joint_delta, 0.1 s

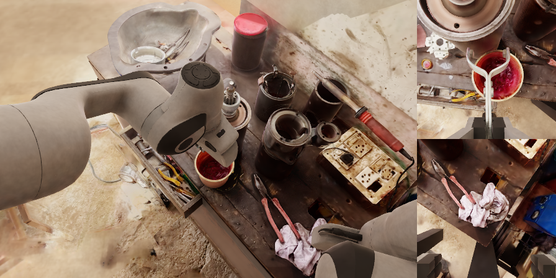R joints 0 -39 1 -160 -1 121 44, 324 -304 301, -1 -2 -100, 4 -100 2, 78. L joints -9 6 -17 -126 4 131 42, 489 78 245, 0 3 -100, -43 -90 -3, 5. Camera 177 -44 912, 44 14 -88, 30 -95 0

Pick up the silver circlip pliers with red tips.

L522443504419451642561495
